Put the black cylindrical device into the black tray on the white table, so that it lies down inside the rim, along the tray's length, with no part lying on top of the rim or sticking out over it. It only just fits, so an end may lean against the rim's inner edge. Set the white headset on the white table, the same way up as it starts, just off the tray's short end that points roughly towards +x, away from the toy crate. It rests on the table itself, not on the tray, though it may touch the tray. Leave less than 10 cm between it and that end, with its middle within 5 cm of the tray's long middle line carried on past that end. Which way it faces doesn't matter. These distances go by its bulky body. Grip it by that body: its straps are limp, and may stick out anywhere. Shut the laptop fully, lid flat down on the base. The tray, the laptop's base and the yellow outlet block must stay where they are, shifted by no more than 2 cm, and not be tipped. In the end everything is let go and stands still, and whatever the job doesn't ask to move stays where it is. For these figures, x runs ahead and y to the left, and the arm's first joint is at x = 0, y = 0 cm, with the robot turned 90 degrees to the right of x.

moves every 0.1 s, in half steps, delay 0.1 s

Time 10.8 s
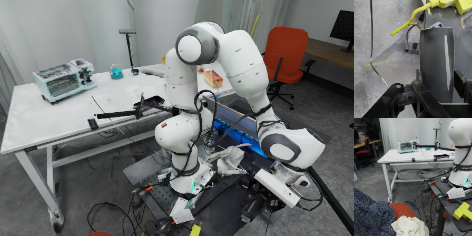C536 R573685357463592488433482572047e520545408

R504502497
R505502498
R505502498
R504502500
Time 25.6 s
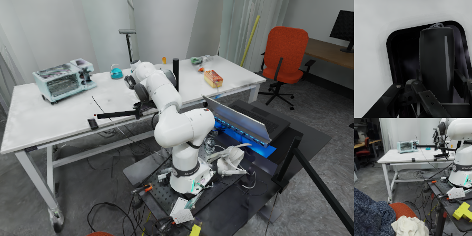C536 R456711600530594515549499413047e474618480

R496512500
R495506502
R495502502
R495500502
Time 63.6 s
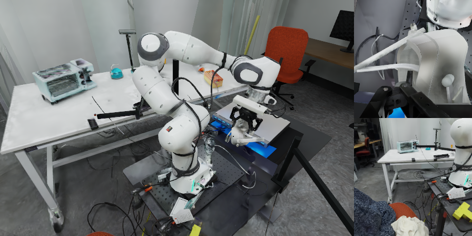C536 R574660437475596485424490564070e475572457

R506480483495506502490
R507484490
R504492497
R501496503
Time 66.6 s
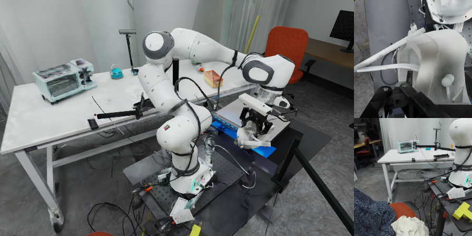C536 R582652421475596490455498589070e485570461

R535464361496594487490e596486518
R528458348496602487490e604484513
R515454335493610487490e610484505
R501452323493618487490e614482497
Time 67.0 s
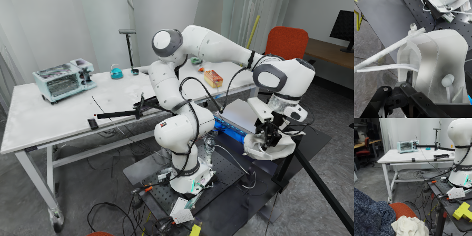C536 R585647398480598499506502600070e498568462

R481450313493624487490e615482489
R460446306491630487490e618482480
R435444303491636487490e616484472
R410442303491642487490e616484463
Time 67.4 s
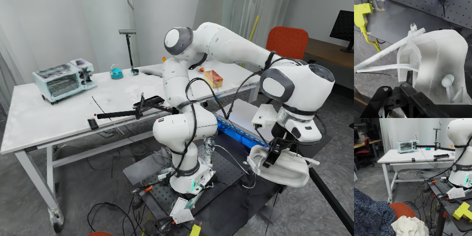C536 R579639368489599506567503574070e515565460

R382442309492646489490e614484453
R355442318492648489490e610484444
R330442332492650489490e603484434
R308442352492652489490e596486426
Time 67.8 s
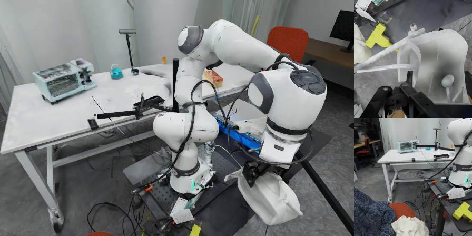C536 R557631339501600505600499504070e530563453

R287440375492654489490e588486419
R272442401492654489490e581488416
R259442431492652489490e572488411
R253444461493652487490e563488408
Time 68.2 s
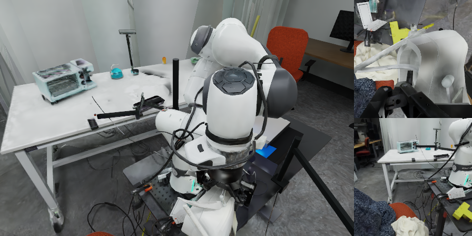C536 R520623322508600497571492430070e542560441

R252444492493650487490e553488406
R255446523493648487490e544490406
R263448550493644487490e537490406
R275450576492640489490e529492409
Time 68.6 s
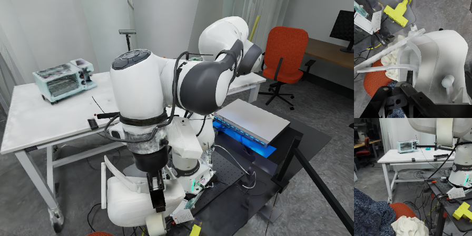C536 R480616325509599487498487401070e549558428

R291452597492636489490e521492412
R311454615490630488490e514494415
R332458627490624488490e510494420
R352460635489618490490e502494425
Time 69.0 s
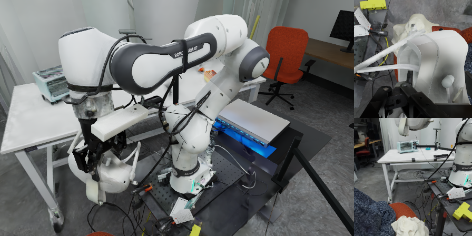C536 R451612341504598479439485422070e551557417

R373462639489610490490e500496430
R394464637490602493490e497496436
R415466632490592493490e494496441
R433470623490584493490e493498447
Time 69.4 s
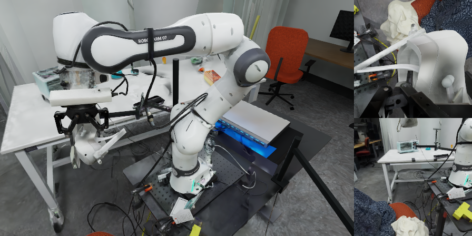C536 R429607368494596474404488477070e551556407

R446472610491572495490e492498453
R459474594493562496490e493498461
R469476574492550498490e494498468
R478478552494536499490e495500475
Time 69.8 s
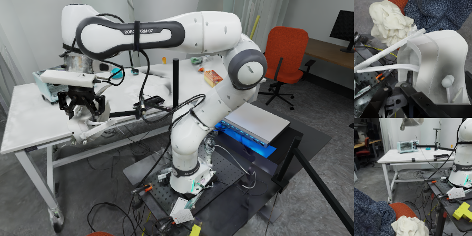C536 R422605386488596474401491513070e549555401

R485480528496524500490e497500480
R491484509497512501490e498500486
R494484495
R497486489
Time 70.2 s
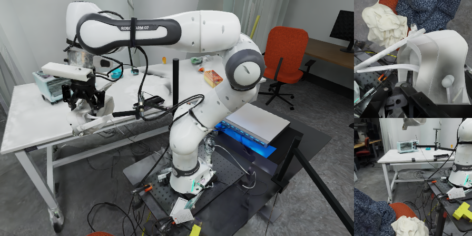C536 R420605391486595473403493524070e549555399

R497486487
R497486487
R497486487
R497486487
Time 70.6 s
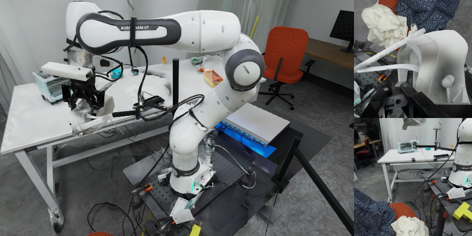C536 R420604391486595473403492524070e549555399

R499490488
R500494491
R503498495
R504500497
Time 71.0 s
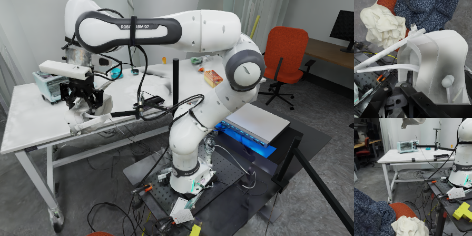C536 R419603390485595474403491524070e549555399

R503500499
R504502500
R504502500
R504502500
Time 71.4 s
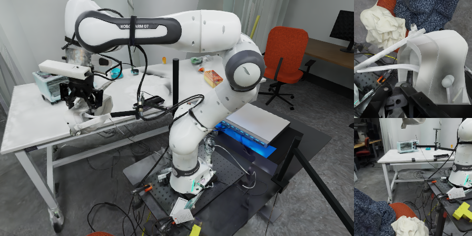C536 R419603390485595473403491524070e549555398

hold
hold
hold
hold
R500500522502500501490
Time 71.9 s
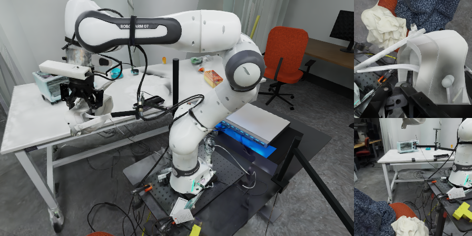C536 R420603390485595473403492524070e549555398

R495502545500504500490
R492502572500506500490
R491504592500508500490
R488506602503508499490
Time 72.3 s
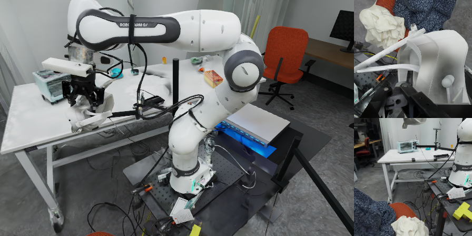C536 R419603397483595472404491527070e548555397

R487508604503506499490
R485508605504506497490
R481506603504506497490
R478506604504508497490
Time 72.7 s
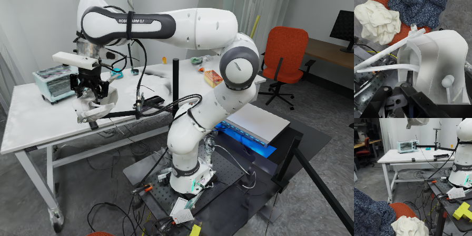C536 R418604412482594473405491531070e546554398

R478504604504508497490
R477504603505508498490
R476504604505506498490
R475506606505506498490
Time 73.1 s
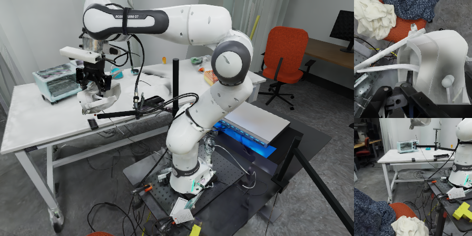C536 R417604426481594473407491535070e541551399

R475506606505506498490
R474508608505508498490
R471508609505508498490
R472508607505508498490
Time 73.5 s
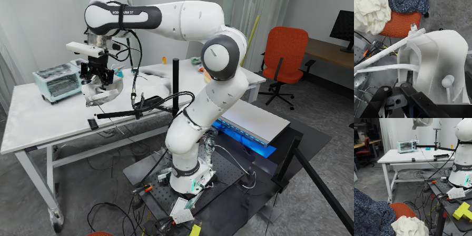C536 R416604439480594473408491538070e536549401

R472508607505508498490
R471508609506506496490
R471508609506506496490
R471508609506506496490
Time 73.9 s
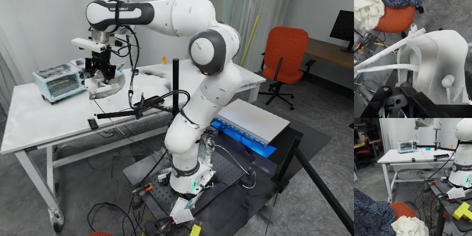C536 R414605455478594474410491543070e528547405

R471508609506508496490
R471510609506508496490
R471510609506508496490
R471510609506506496490
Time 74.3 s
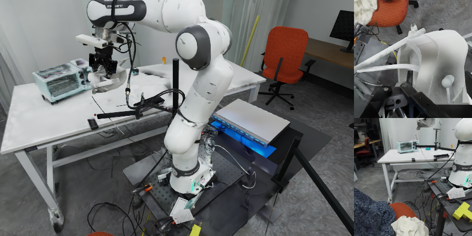C536 R412605470477594476412491547070e520545409

R470508606504506497490
R469508605504506497490
R467508604504508497490
R469508601502508496490
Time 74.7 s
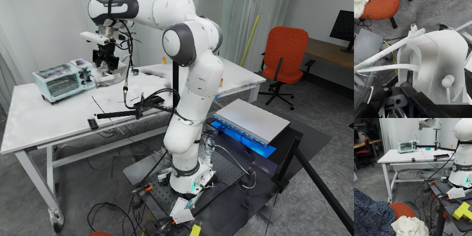C536 R411606483476595478414490550070e513545413

R469512601502508496490
R469514601500506496490
R470516599500506496490
R469524596500506496490
